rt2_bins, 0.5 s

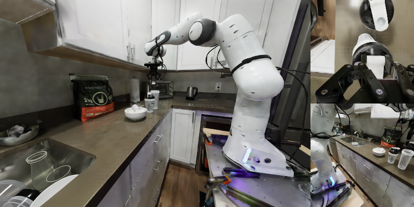R 602 -361 261, 1 -3 -100, 99 14 0, 41. Camera 236 522 284, 36 -90 -23, -93 -37 1

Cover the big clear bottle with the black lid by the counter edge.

0 128 127 128 128 127 128 253
